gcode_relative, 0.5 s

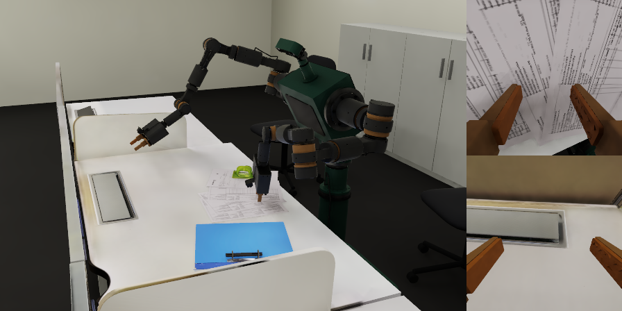R 706 -352 131, 86 6 -50, 8 -100 1, 72. L 316 133 37, -2 -25 -97, -24 -94 24, 38. Camera 988 1673 812, -32 -88 -34, -94 35 0

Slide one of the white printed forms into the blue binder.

T1 G91 G1 X0.0 Y0.0 Z0.0 A0.0 B0.0 C0.0 S71.6
T2 G91 G1 X-26.2 Y-1.7 Z-0.4 A12.6 B-1.3 C-6.0 S37.1
